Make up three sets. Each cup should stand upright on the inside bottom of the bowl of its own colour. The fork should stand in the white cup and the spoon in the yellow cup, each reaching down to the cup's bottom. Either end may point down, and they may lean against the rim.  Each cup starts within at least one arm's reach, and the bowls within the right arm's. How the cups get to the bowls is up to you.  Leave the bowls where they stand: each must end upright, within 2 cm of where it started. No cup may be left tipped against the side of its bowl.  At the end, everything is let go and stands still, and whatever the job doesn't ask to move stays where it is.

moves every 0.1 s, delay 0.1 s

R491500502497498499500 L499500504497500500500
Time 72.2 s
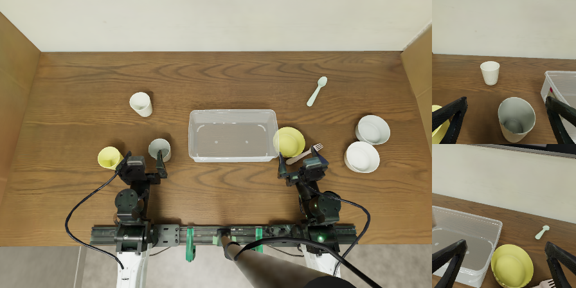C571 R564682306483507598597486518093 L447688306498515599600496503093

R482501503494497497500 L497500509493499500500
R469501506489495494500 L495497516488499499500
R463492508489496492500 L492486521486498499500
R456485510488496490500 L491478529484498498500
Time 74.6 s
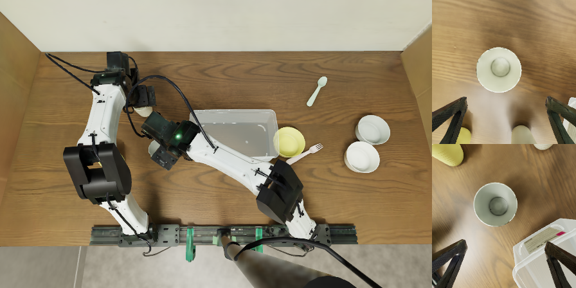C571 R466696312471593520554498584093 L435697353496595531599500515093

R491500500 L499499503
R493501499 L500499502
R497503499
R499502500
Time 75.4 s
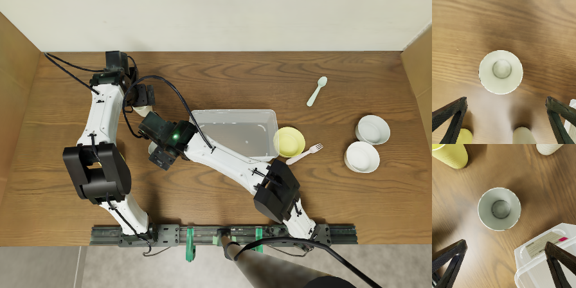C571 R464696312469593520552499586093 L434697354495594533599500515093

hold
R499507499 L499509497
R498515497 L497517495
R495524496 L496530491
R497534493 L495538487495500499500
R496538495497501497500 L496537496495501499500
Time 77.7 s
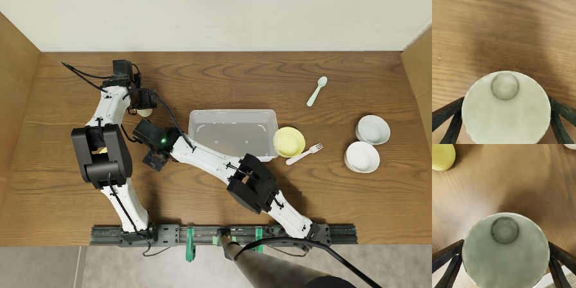C571 R454714315470593519552499586093 L431715360496595532599500514093

hold
hold
hold
R500501499500500500467 L499500500500500501467
R500501499500500500467 L499500500500500501467
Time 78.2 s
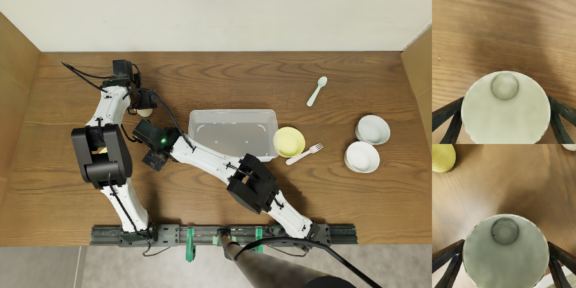C571 R454714315469593519552500586075 L431715360496595532599500514075

R501501499500500500485 L500500500500500500485
R501501499500500500486 L500500500500500500485
R503490500500501500486 L500496500500500500485
R505479499499503499490 L500492500
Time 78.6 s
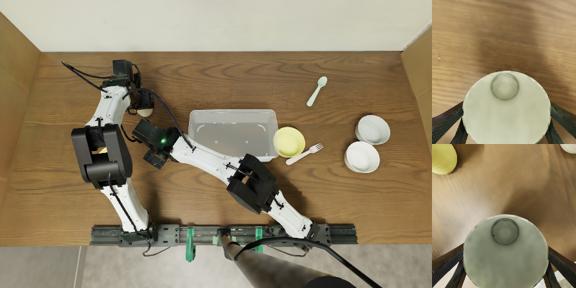C571 R453714315468593519552500586075 L431715360496595532599500514075

R512456500500506500490 L501484497500502500490
R515433504502509503490 L503478492500504500490
R523415509504512506490 L506470485500506500490
R530398513507514508490 L509460482502508500490
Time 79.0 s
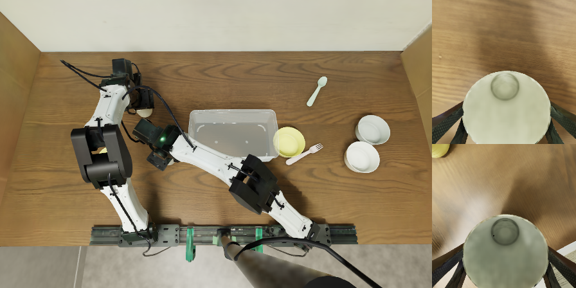C571 R460708312478596515557500582075 L432714358497596528599500511075

R542398516508517509490 L513450477505510500490
R554409520508519509490 L516449471505511500490
R569429519506520506490 L521456460502512500490
R580449514504520502490 L524465454500514500490
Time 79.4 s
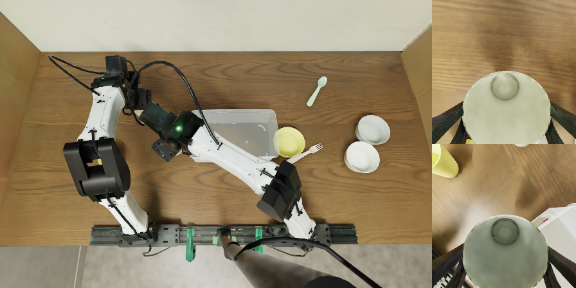C571 R474681315474593524569501572075 L434699351499595532600501503075

R586468511502521500490 L526470451500515499490
R588477509502521500490 L530472450500516499490
R589484509502521500490 L532475449501517499490
R588487510503521500490 L533479448501518499490
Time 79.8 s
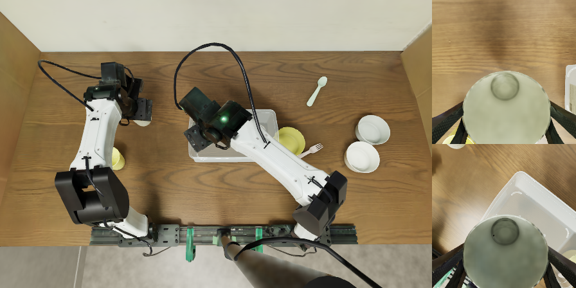C571 R498675318480594528582500557075 L439691339502595532600501492075

R587491511503520500490 L533485446500518499490
R587496510503520500490 L533490446499518499490
R586499509503519500490 L534495446499518499490
R584501507503518500490 L535499446499518500490
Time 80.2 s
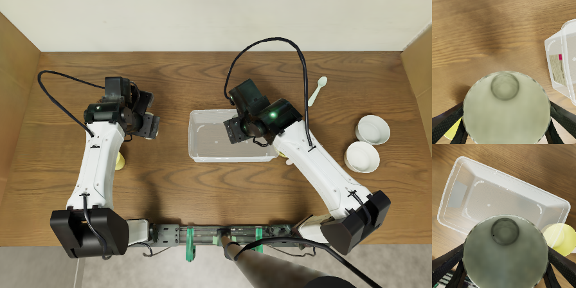C571 R531676322489594533595500531075 L448685322508595531596501473075

R582502506502516500490 L535504445499518500490
R581504505502516500490 L535507446498517499490
R580506505502515500490 L535511448498516499490
R579507504502514500490 L535514450498516499490
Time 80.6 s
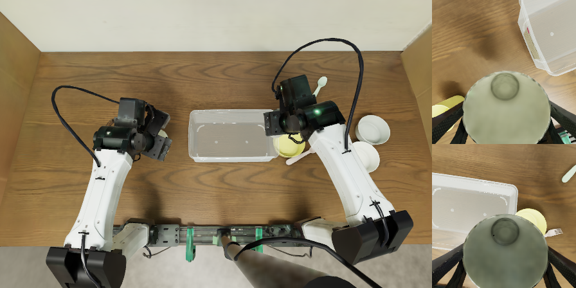C571 R560679326499594535600499507075 L459685307513595530590502456075

R578507503502513500490 L535518451498515499490
R576507503502513500490 L534520454498514499490
R576508503501513500490 L534522459498512499490
R575513504500513500490 L534523464499510499490
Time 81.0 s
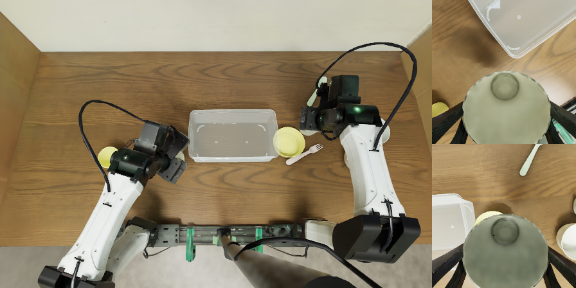C571 R584681328506593537599499487075 L471689295519595526580500440075

R576515505499512501490 L533524468499508500490
R576510507501512500490 L531524470498506501490
R578504511503512499490 L529524475499505501490
R579500514504511498490 L527524478499504501490
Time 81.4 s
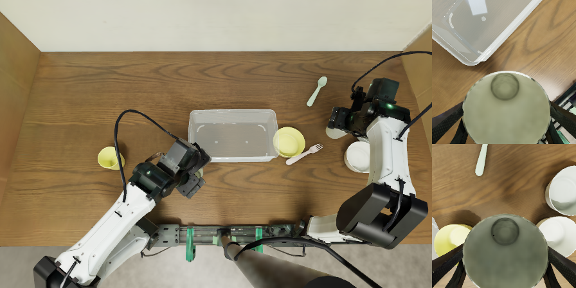C571 R610689328511594531595499467075 L484695286526594524569499428075

R578500514504511498490 L521525481498503503490
R577501514503511498490 L517523483498502503490
R568500511503509498490 L509519486498500503490
R560499509504507498490 L503515488498499503490
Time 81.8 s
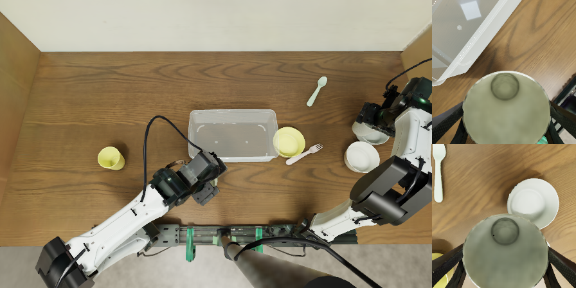C571 R639694332518594529587499451075 L495700282528594522563499422075

R542496505503504499490 L497512491499499503490
R529494504503502499490 L495510493
R515491503503500499490 L494509493
R508490502 L494509493
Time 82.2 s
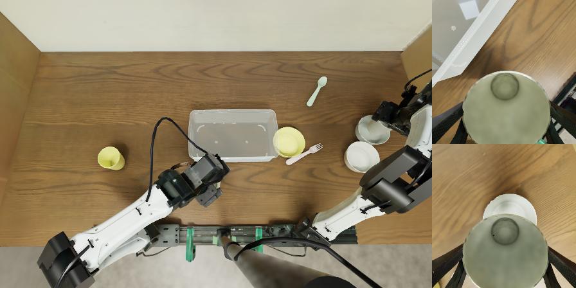C571 R649696333519594528584499446075 L496701281528594521563499422075

R506490501 L494509493
R506490501 L494509493
R505490500 L495506495
R506490500 L497502498
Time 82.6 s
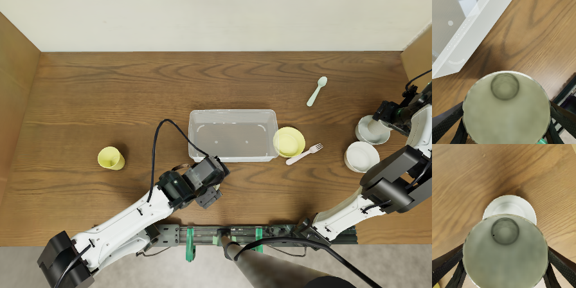C571 R649696333519594529584499446075 L495703280525595521563500423075

R504492500 L498500499
R502495500
R500497500
R500498500
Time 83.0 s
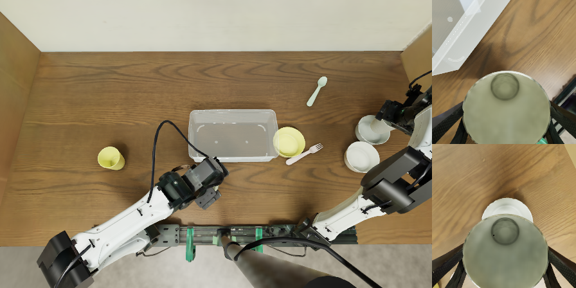C571 R650695333520593530585500447075 L495703280525595521564500423075

R500498500
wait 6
R502507501 L508504499
R504515501 L515509498
R505525501 L525517497
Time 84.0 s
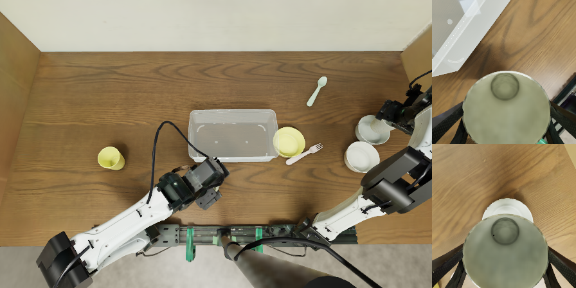C571 R651694335521592532585499447075 L497703279527594522562500422075

R502538497498500502490 L529525496498498502490
R497548494496500504490 L526530496498497502490
R494552493495500504490 L521532497499496502490
R493548493495499504490 L510522499499496502490
